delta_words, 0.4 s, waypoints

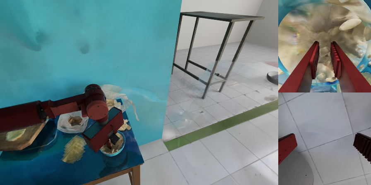R 380 994 53, -3 97 23, 100 3 1, 92. L -129 528 350, 4 100 6, -57 7 -82, 17. Base. Camera 567, 0 58 82, 100 1 0

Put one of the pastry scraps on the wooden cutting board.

L left 21 up 73 near 3 tipnear 1 ccw 9 close 2 B500500500
